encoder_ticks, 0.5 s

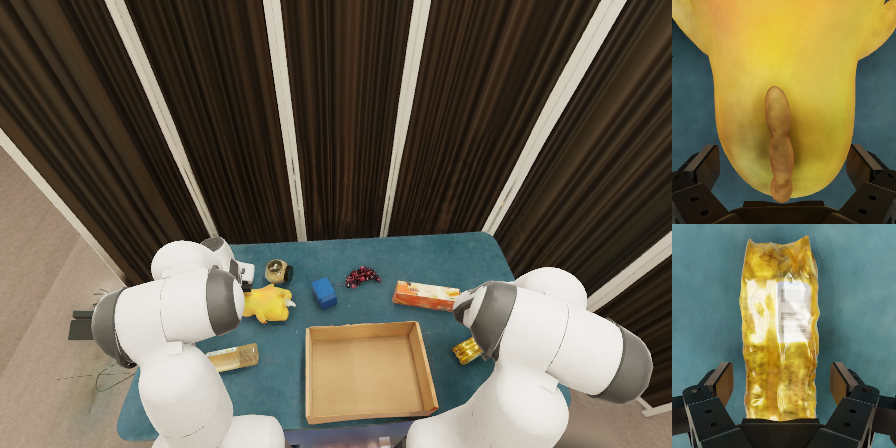R joints -2 6 -29 -157 10 162 -20, 328 -470 55, 0 0 -100, -91 -41 0, 67. L joints 6 15 8 -140 -4 154 61, 474 373 67, 0 0 -100, -100 -3 0, 85. Camera -75 12 1107, 66 1 -75, 0 -100 -1
2021,2119,1717,262,2165,3897,1816,67,2114,2213,2138,460,1999,3798,2739,85

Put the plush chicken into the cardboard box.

1999,2170,1763,272,2252,3929,1753,67,2121,2246,2130,462,1989,3831,2752,85
